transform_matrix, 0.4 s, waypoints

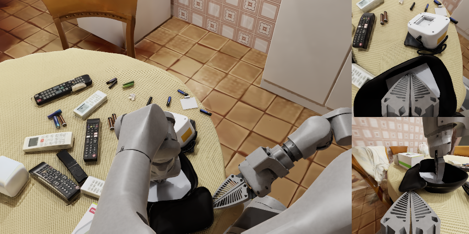R 295 123 29, 36 81 -47, 91 -40 0, 0. L 464 152 22, 22 -18 -96, -62 -78 0, 0. Camera 90 507 865, 44 -50 -75, -75 -66 0
right matrix: 0.191 0.915 0.356 0.295 0.431 -0.404 0.807 0.123 0.882 0.000 -0.472 0.029; gripper: 0.000
left matrix: 0.749 -0.625 0.222 0.464 -0.598 -0.781 -0.180 0.152 0.286 0.001 -0.958 0.022; gripper: 0.000

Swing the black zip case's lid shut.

right matrix: 0.195 0.915 0.354 0.285 0.432 -0.404 0.807 0.131 0.881 -0.005 -0.474 0.055
left matrix: 0.749 -0.625 0.219 0.461 -0.598 -0.781 -0.181 0.151 0.284 0.004 -0.959 0.020
